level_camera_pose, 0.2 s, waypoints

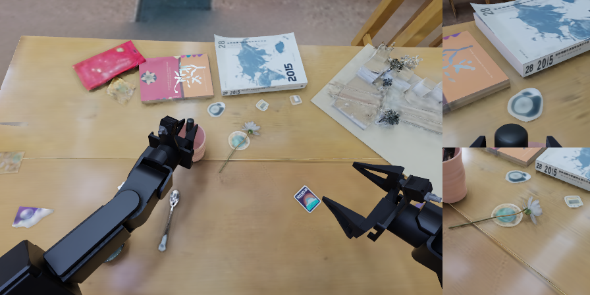R 251 419 84, -62 42 66, 74 1 68, 98. L -62 491 237, 38 30 87, 91 1 -40, 32. Camera 617, 3 94 35, 100 -3 0
R563605271438542566574501568098 L484623309538530587591501460032

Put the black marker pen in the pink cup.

R563605271438542567574501568100 L487623309540529587591500458036
